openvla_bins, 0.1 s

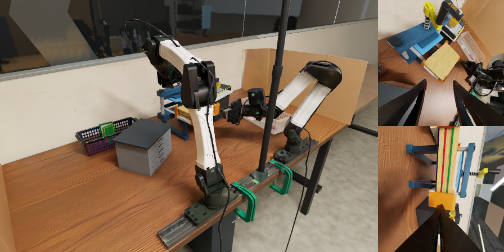R 167 -79 1174, -81 -5 58, -19 -92 -35, 0. L -48 -180 1027, 35 33 88, 92 -27 -26, 50. Camera 646, -1 -88 -47

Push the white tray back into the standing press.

122 125 133 128 128 128 0 128 128 128 128 128 128 139
